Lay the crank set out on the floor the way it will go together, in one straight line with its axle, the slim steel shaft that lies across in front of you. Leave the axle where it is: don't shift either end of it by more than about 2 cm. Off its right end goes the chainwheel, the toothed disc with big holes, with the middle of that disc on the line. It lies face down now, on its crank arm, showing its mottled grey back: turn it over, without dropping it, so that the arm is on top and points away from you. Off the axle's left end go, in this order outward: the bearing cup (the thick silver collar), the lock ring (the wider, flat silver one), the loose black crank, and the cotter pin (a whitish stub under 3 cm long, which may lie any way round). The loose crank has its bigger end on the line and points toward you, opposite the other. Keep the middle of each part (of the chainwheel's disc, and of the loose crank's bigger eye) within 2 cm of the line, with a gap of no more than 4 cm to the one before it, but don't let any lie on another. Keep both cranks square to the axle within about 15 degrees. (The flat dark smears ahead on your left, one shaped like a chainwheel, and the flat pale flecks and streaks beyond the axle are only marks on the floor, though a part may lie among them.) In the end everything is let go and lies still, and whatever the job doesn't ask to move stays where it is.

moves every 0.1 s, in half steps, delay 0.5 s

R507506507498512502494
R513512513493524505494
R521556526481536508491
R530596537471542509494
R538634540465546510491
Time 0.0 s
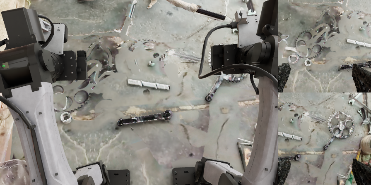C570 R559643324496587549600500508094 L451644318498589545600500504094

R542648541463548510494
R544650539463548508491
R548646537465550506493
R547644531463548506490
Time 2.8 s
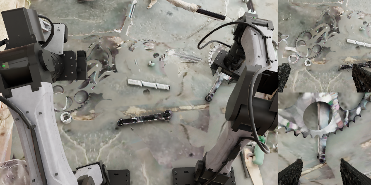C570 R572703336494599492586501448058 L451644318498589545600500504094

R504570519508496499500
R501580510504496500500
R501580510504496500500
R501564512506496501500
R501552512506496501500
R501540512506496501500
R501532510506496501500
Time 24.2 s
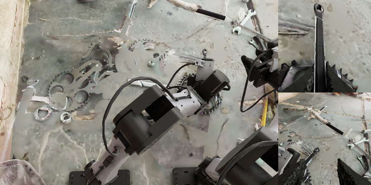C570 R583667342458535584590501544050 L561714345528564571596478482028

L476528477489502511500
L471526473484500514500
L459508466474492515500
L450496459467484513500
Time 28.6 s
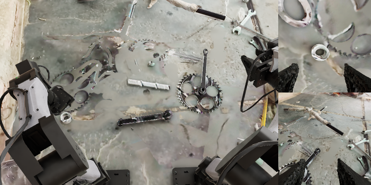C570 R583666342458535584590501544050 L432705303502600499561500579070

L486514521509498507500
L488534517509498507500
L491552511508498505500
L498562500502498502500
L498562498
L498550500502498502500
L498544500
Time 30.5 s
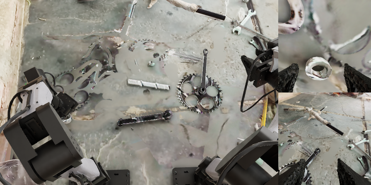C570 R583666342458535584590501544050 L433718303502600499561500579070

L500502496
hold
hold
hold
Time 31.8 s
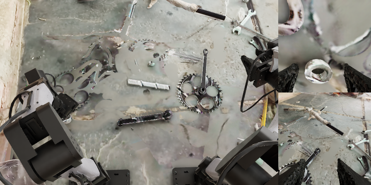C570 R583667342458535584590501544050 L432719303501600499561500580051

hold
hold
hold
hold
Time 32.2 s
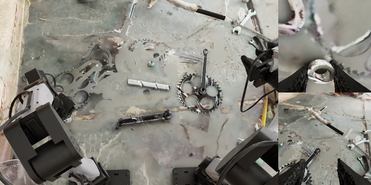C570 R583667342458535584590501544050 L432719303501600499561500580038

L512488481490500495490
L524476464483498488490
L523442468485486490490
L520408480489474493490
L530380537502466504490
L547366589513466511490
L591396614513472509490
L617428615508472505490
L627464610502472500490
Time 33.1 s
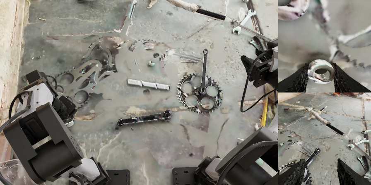C570 R583667342458535584590501544050 L435716298506599491558504582038

L627488614500472498490
L619508615502476498490
L612516616506480499490
L592530600508484499490
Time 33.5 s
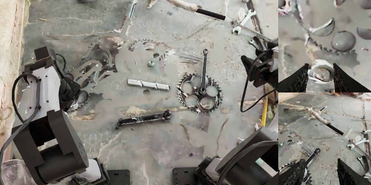C570 R583667342458535584590501544050 L449700318500600500550500586038

L575542588510486497490
L546548557508490499490
L528546539506492499490
L517530528506494499490
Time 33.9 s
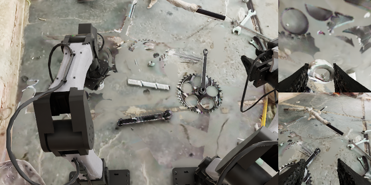C570 R583667342458535584590501544050 L467704333501600498546502589038

L512522517504496498490
L511512511
L511506511
L511500513
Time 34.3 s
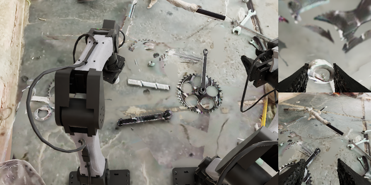C570 R583667342458535584590501544050 L475714340500600497543503590038

L511500511
L511500511
L511500511
L511498509
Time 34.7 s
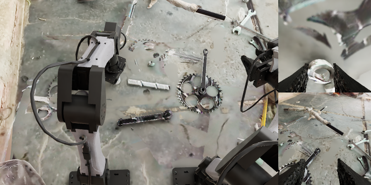C570 R583667342458535584590501544050 L475717340501600497542502591038

L509496511
L505492511
L501492512
L501494510
L499496506
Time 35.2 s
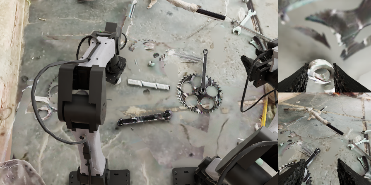C570 R583667342458535584590501544050 L476717340500600497542503591038

hold
hold
hold
L500504500
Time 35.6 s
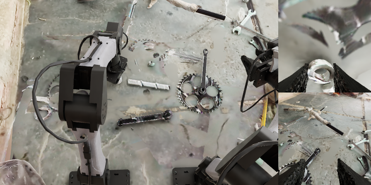C570 R583667342458535584590501544050 L477717342501600498542501591037

L500508502
L500508500
L500508498
L498506498500500500523
L498504498500500500523
L498504496500500500521
L499504494
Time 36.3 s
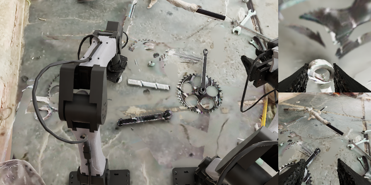C570 R583667342458535584590501544050 L477717342501600499542501591037

L499504494
L499504492
L499504492
L496494477490500501500
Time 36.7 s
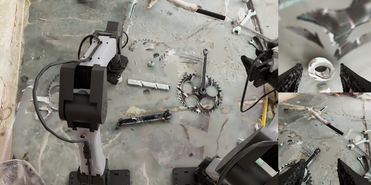C570 R583667342458535584590501544050 L477717343501600500542500591059

L495480467486500503500
L491452471487498505500
L486422478491498507500
L461392488505494509500
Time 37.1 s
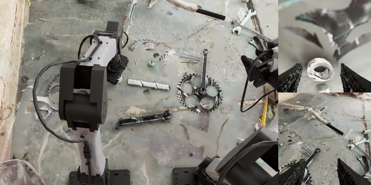C570 R583667342458535584590501544050 L477718342501600499542500591060

L435372489515492512500
L390384460515490514500
L349406440512488515500
L328444414504490517506
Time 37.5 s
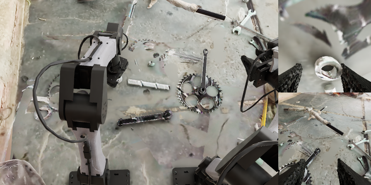C570 R583667342458535584590501544050 L476715340500600494542505591060

L329472402498494516506
L335484406498498516509
L338486417502500516506
L337490427508498517509
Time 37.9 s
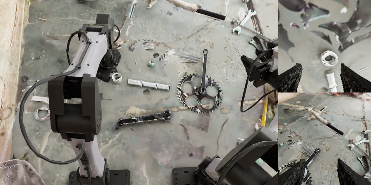C570 R583667342458535584590501544050 L461700337497600504534497594061

L338494431510496517506
L362502439508494517509
L383506449506494517506
L425510466503500512500
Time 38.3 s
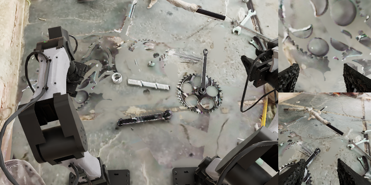C570 R583667342458535584590501544050 L438701322495600500525501597070

L454516475499502510500
L475512487499504508500
L483508492497504506500
L482500496499502506500
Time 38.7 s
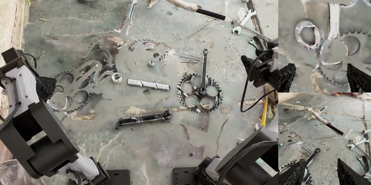C570 R583667342458535584590501544050 L416703310491600502515500599081

L482498496499502506500
L483500494497500506500
L483500494
L486500495
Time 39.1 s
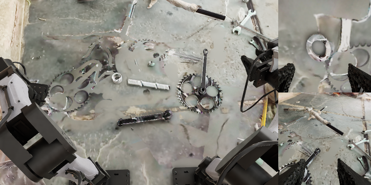C570 R583667342458535584590501544050 L412705308490599502516500599081

L490498497
L494498499
L496498502
L498498502
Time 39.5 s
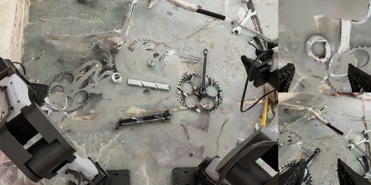C570 R583667342458535584590501544050 L411705307489599502516500599081

hold
L498498502
L498498502
L498498502
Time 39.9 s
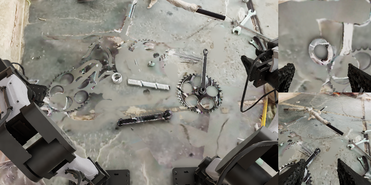C570 R583667342458535584590501544050 L410706307488599501516501599081

L500498502
L500498502
L500498504
L500498502
L491504509506496503500
L484510516509490507500
L487530513508488505500
L495550506504486502500
L505562494498490498500
L509564487496492496500
L509550489496494498500
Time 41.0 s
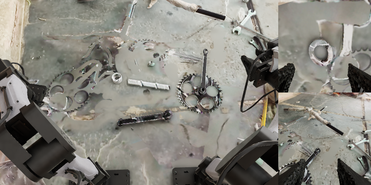C570 R583667342458535584590501544050 L409706308486599503515499599081

L509542489498494498500
L509532489498494498500
L509526487496496498500
L509520487496496498500
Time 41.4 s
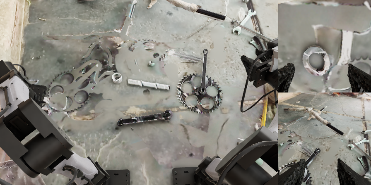C570 R583667342458535584590501544050 L408714309486599502512499599081

L509516487
L511514487496496498500
L512514485496496496500
L512514485496496496500
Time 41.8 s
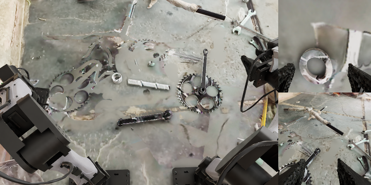C570 R583667342458535584590501544050 L409717309486599502511499599081

L509510487
L507506493
L502502496
hold
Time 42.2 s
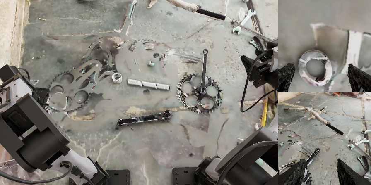C570 R583667342458535584590501544050 L409718308486599502511500599081

hold
L502500500500500500460
L502500500500500500460
L502500500500500500460
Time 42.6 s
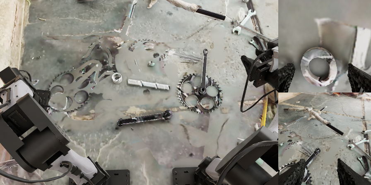C570 R583667342458535584590501544050 L410719307487599501510500600081

L502500500500500500460
L502500500500500500460
L502500500500500500460
hold
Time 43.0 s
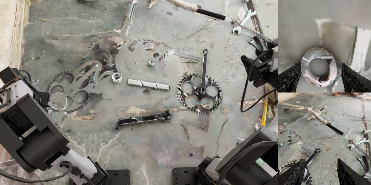C570 R583667342458535584590501544050 L409719307487599501509500600046

hold
hold
hold
L513492487494500495490
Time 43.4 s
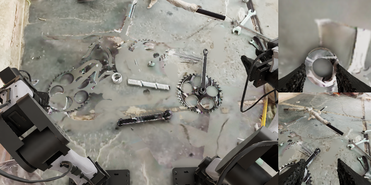C570 R583667342458535584590501544050 L409719307487599501509500600046

L525484474487500491490
L525452474487496491490
L527422473487490491490
L535392510496490498490
L539366550507492507490
L572382584511498509490
L599410593509500507490
L616446587504500504490
L618462585502498502490
L611478590502498502490
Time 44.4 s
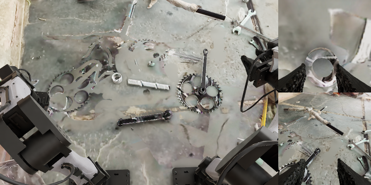C570 R583667342458535584590501544050 L415707310490599497505503600045

L609496596502498502490
L605516593502500502490
L599524591504502502490
L575534574504502502490
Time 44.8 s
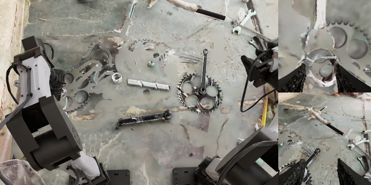C570 R583667342458535584590501544050 L432701324487599502511499599046

L556542564506502503490
L530544543506500503490
L515542530504500502490
L506528519
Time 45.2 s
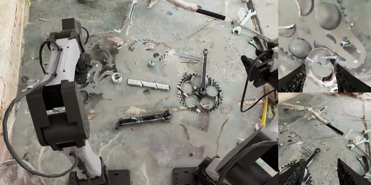C570 R583667342458535584590501544050 L451705339488599502515500599045

L503524508502502504490
L504514504
L503508506
L503502506
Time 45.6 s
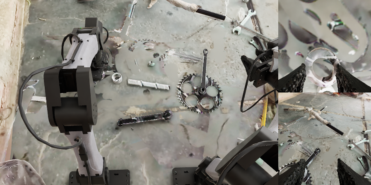C570 R583667342458535584590501544050 L458714344488599501516501599045

L503502506
L504500504
L504500504
L504500504
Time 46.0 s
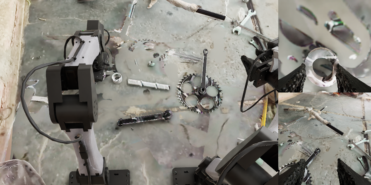C570 R583667342458535584590501544050 L458716344487599501515501599045

L504500504
L502498504
L500496504
L499494506
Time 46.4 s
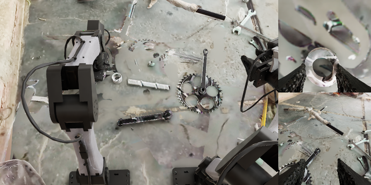C570 R583667342458535584590501544050 L458717344487599501516501599045

L500494504
L499494506
L499498506
L500502504
